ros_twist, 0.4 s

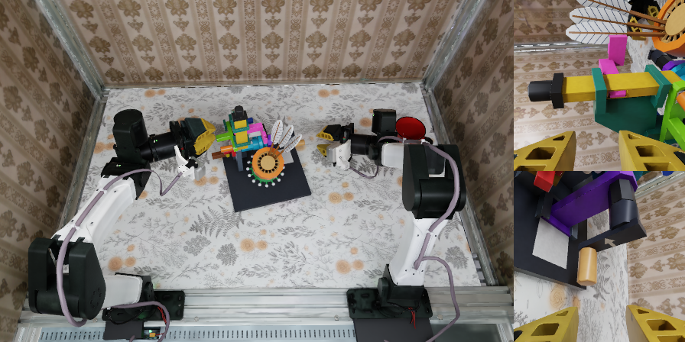R 435 -166 100, 34 89 -30, 50 10 86, 30. L 339 123 278, 41 -90 -15, -6 14 -99, 26. Camera -161 0 965, 50 2 -87, 0 -100 -2

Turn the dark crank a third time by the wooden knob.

finished: true
